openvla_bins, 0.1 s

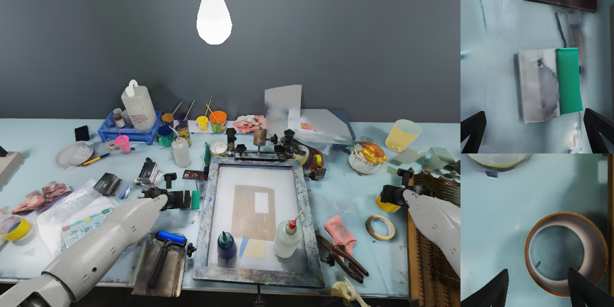R 646 173 922, 21 15 97, 94 23 -24, 53. L -211 195 942, 18 21 96, 98 -9 -17, 89. Base. Camera 898, -2 -67 -74

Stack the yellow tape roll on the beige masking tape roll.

128 128 136 129 127 128 153 133 127 134 127 130 131 254 128 128 128
